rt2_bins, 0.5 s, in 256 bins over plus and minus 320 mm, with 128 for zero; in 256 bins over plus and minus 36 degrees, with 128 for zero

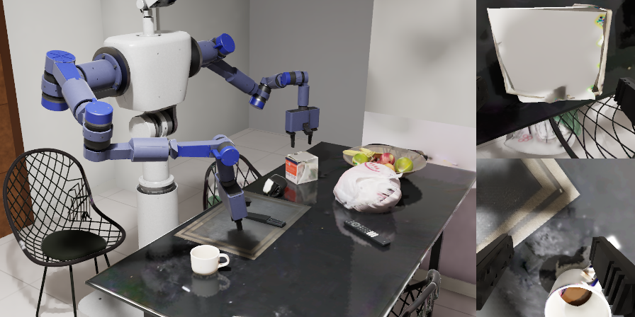R 502 -181 136, 2 25 -97, 80 -59 -13, 49. L 341 542 166, 0 0 -100, -43 -90 0, 81. Camera 1347 -1410 891, -53 78 -34, 83 56 0

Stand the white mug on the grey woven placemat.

0 125 80 115 97 149 89 101 128 128 128 128 128 128 0
